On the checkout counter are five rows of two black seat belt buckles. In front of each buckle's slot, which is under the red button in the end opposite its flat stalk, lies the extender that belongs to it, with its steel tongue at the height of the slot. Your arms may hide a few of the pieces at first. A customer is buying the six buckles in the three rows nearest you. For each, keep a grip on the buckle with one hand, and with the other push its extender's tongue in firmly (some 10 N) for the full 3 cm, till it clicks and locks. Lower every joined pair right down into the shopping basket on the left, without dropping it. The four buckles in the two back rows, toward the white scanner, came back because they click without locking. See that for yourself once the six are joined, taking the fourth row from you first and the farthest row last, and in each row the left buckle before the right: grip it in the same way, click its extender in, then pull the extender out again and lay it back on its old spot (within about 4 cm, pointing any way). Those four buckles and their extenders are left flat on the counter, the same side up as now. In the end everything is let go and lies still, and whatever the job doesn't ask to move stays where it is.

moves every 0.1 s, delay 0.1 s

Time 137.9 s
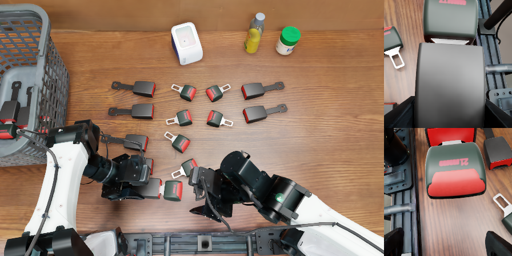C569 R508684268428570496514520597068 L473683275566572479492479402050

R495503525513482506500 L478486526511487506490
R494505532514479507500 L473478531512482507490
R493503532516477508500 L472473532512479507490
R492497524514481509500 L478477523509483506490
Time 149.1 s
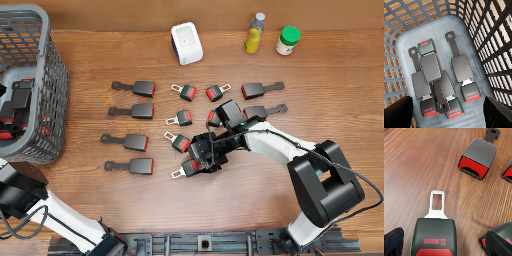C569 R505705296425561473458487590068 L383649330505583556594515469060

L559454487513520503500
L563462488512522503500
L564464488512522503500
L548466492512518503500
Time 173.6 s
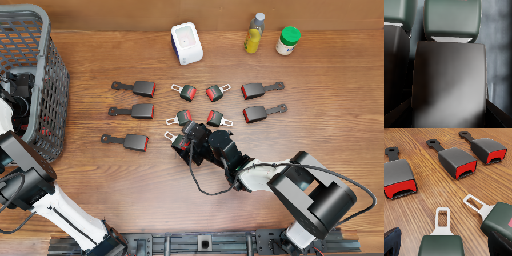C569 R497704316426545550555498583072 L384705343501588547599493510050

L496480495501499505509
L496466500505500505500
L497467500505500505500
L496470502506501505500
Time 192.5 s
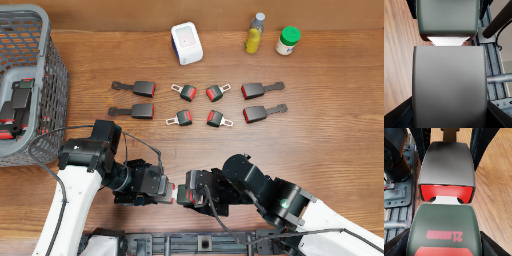C569 R503674268420560502507506600051 L483677270561577483486490402049

R502505504499500497519 L497503501498500502490
R502505504499500498514 L497503501
R501504503
R500504502 L485499507500500499490
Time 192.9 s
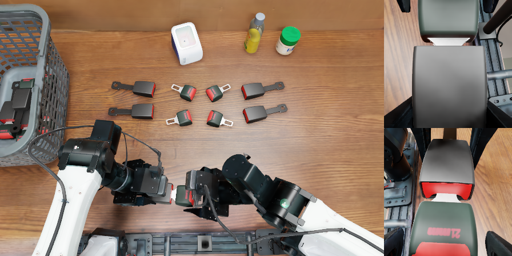C569 R503675268421561501507507600068 L482677270559579483486489402049

R501504502 L471499512502500500490
R501504502 L468498515505502500490
R500506516501498498500 L471497522510500501490
R500508530502496498500 L473497525510497502490
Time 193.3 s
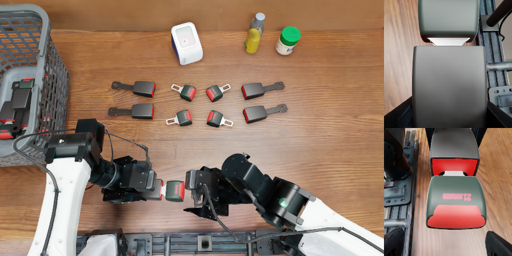C569 R503676268421562501507507600068 L475678273560579485491488401049

R498504529503495499500 L478498521507496503490
R496499529505492501500 L479495522506493503490
R496498531506491502500 L479491522505490503490
R497502538506490501500 L477488526505487503490
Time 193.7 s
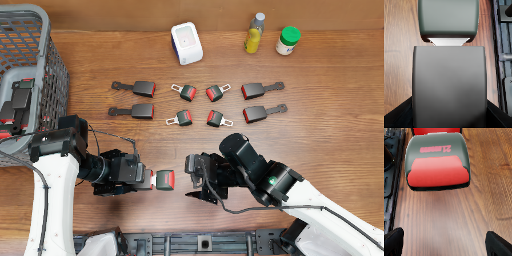C569 R504681279424565500506507600068 L469677279559580495498495400049

R497499525505491501500 L483491520503490503490
R495498526506491502500 L482489519502489502490
R494497530506491503500 L479486519502486502490
R495501540506491502500 L475482523503484503490
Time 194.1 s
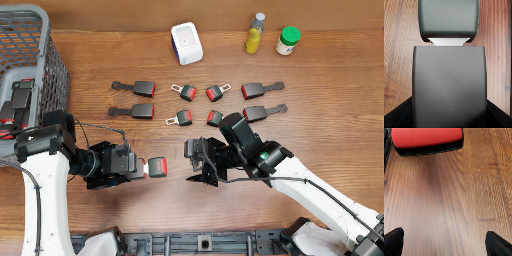C569 R504683290425566497500504600068 L464674284557582505510500400049

R496501528505492502500 L481485518502487502490
R495500529506492502500 L481485518501487502490
R495500532506492502500 L478483519502485502490
R495503541507492502500 L474479522503483502490
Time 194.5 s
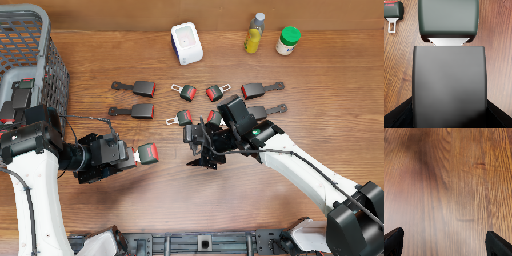C569 R503686300426567495494502600068 L458669289554583516523503403049

R496502530506493502500 L479484517502487502490
R496502530506492502500 L478483517501487501490
R496502534506492501500 L476481518502485502490
R496505542506492501500 L471477521503483502490
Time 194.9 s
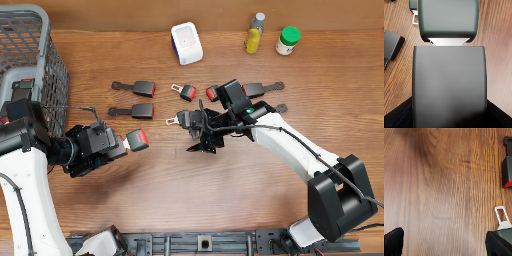C569 R503689312426567493488498599068 L452664294550583525536506407049

R497504531505493501500 L478482515502486502490
R496505530506493502500 L477482515501486501490
R496507534506493502500 L474480516501485502490
R496510541506493501500 L469475520503482502490
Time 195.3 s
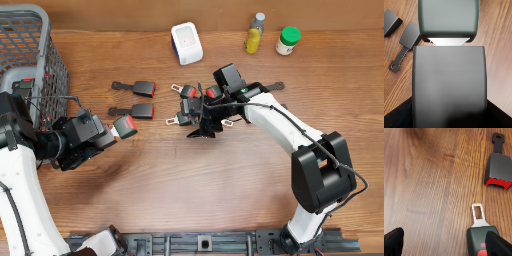C569 R502692323427568491483494598068 L446658299545583533549508413049

R498508529504494501500 L476481514502486502490
R497511527505494501500 L474480515502485502490
R495514529505494502500 L469476518502483502490
R496518530505495501500 L466475518502482502490
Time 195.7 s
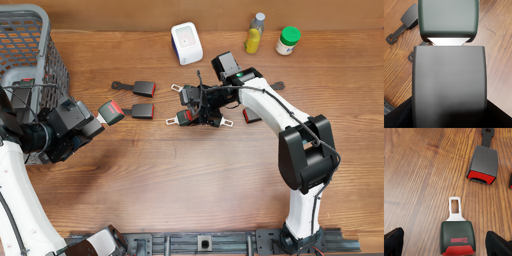C569 R501696333428569490477491597068 L440652303539582541560511421049

R497522517502496500500 L468477516502483502490
R495521507500497499500 L469480514501484502490
R495514502 L463481517502483502490
R495509501 L458481519502482502490
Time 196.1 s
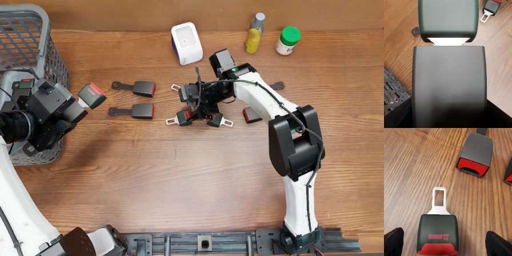C569 R501703338429569488474489596068 L432645308531582549572513432049

R496504501 L459483517502483502490
R496503502 L457487518502484501490
R497503502 L455489518502485501490
R497503502 L451490519502485500490
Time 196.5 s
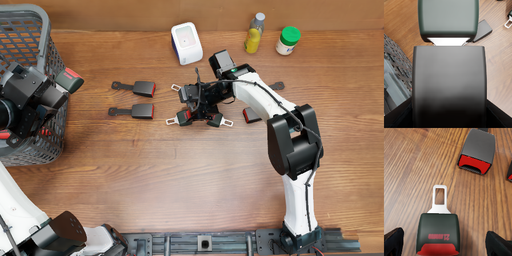C569 R501704338429569488474490596068 L421642314524581554582513444049

R497503502 L461492514502488501490
R497503502 L462494513502488501490
R497502502 L459494514503488501490
R498501502 L452493517504486501490
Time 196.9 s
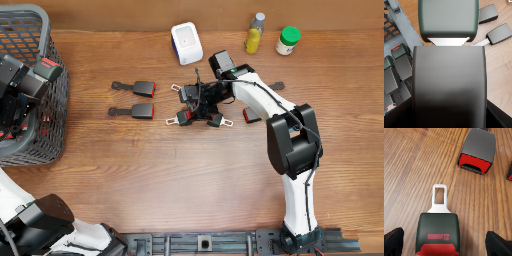C569 R501705339429569488474490596068 L410641319519580556588511454049

R498499501 L460495513503489501490
L461499514503489501490
L459500515503488502490
L453502516503486502490
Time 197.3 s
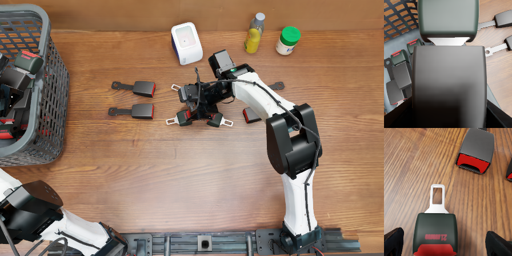C569 R501705339429569488474490596068 L399643324515580558593509463049

L460502511502488502490
L466511510501488502490
L469518510501488502490
L471527511500487500490
